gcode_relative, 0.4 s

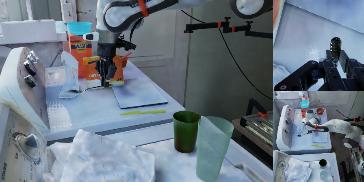R 626 -455 72, 10 4 -99, -28 96 1, 16. Camera 817 486 445, -30 -87 -39, -94 33 0

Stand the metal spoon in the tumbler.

G91 G1 X-15.1 Y31.7 Z33.0 A3.9 B5.7 C-5.6 S0.2
